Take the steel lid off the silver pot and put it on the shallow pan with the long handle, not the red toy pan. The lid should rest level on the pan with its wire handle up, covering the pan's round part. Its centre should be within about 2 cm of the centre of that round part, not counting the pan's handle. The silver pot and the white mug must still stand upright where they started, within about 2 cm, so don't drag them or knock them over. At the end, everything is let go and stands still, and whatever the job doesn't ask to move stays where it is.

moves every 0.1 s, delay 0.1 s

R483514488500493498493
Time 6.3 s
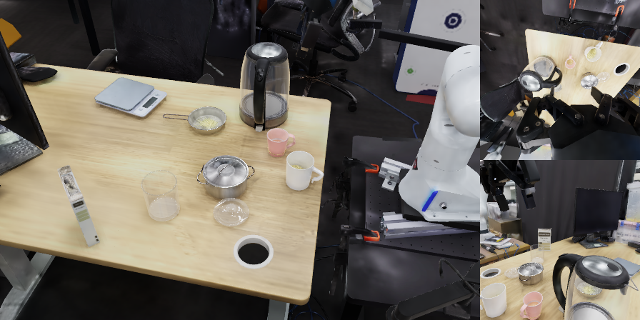C543 R540624482478596514491513401089e668554433

R465527475499486495493
R449541464499479493486
R440549459498476492493
R436552459498475491486
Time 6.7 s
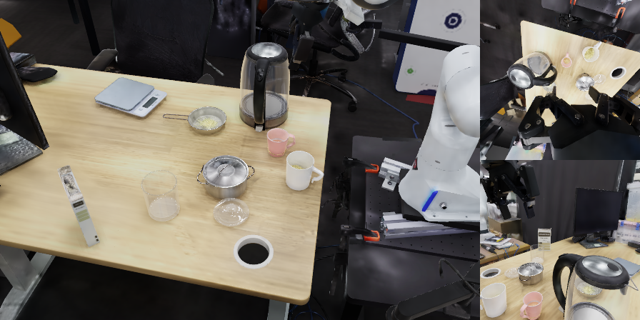C543 R531633473480597511507512401074e658549437

R435551462498474491493
R435551464499474491486
R435553465499474491493
R437557467499474491486
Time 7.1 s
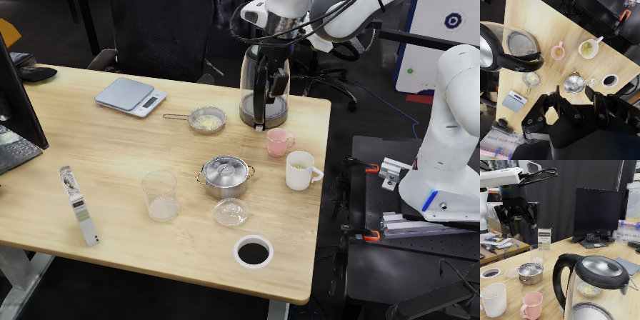C543 R517647463486599506529510405062e639544442

R439560468498474491493
R444566471498474491486
R448570474498474491493
R459564482499478493490
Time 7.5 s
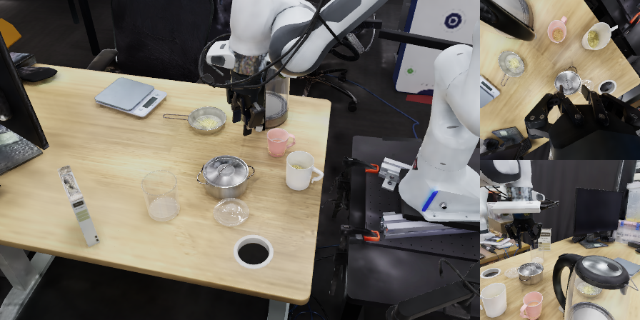C543 R504665453494600502553505415047e614545443

R468556487499481494500
R477539493499487497500
R483524496498490498500
R487510497498494500500
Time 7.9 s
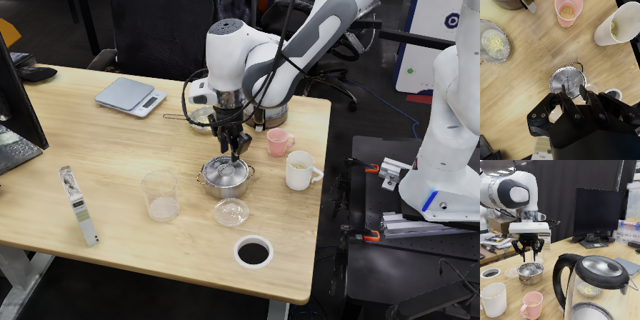C543 R497684450501600501567500426041e596550442

R489501498499496501500
R490497498499498501500
R492496498
R493497498
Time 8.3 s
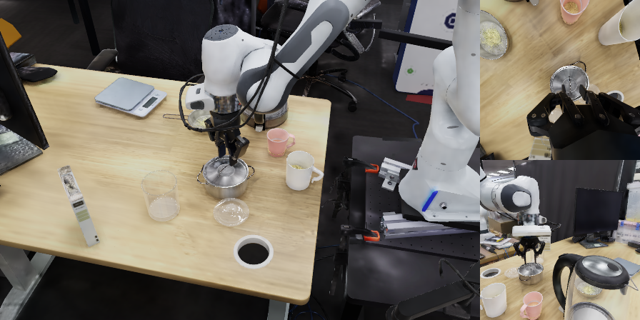C543 R496684450501600501569500427041e593551442

R494497498
R495498498
R496499499
hold
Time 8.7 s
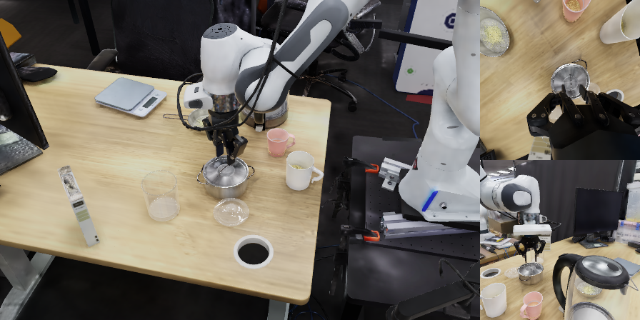C543 R495684449500600501570500428041e593551442

hold
hold
hold
hold
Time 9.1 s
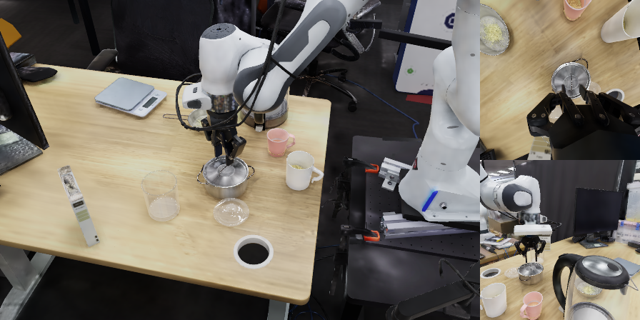C543 R494684449501600500570500428041e592552442

hold
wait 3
R502506499500499500500
R502512499
R503517498500498500500
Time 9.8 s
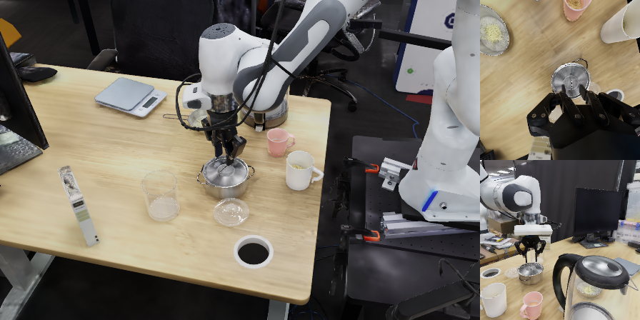C543 R495684449501600500570499429041e592552442

R502516499
R500515500
R498513500
R498513500500499503500
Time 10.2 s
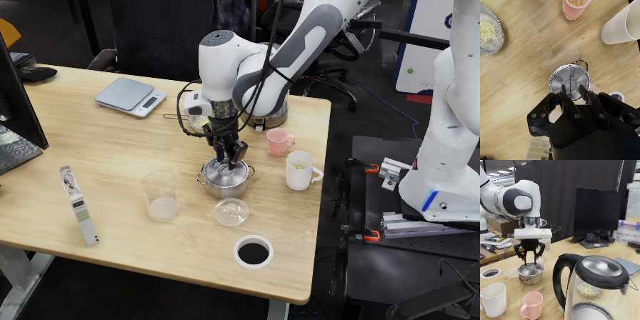C543 R496688449503600500571498429041e590553442

R498512500500500503500
R498512500
R499511500
R499508500500500503494
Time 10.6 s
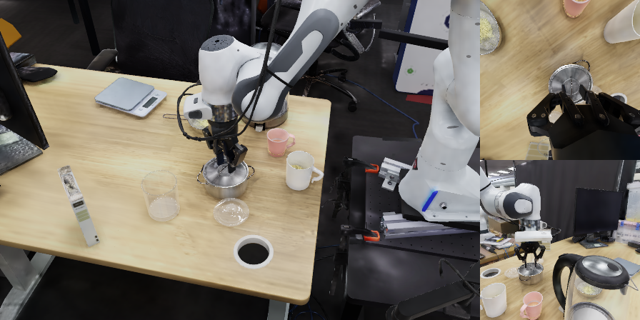C543 R495691449503600500571498429041e588554442

R499506500500500503494
R499505500500500503486
R500504501501500503491
R500504501501499502467
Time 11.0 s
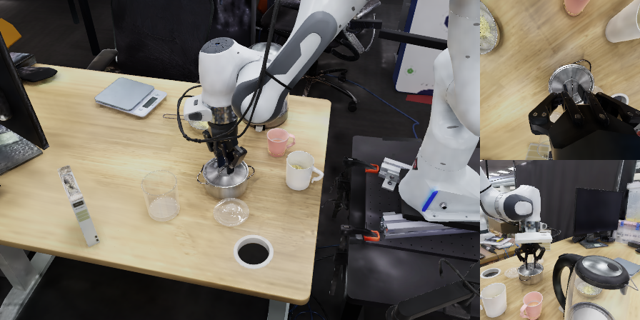C543 R495692449502600500571498429025e587554442

R500504500501499502474
R501503500501500502476
R501502500500500501486
R502501501500500501495
